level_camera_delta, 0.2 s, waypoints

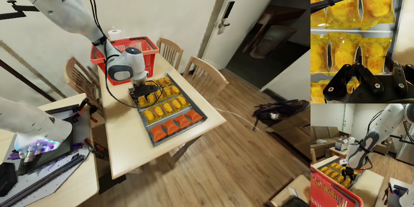R -101 528 435, -1 100 1, -90 -1 -44, 59. Camera 575, 0 80 61, 100 1 0

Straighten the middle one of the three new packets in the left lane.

R502454516502501501499
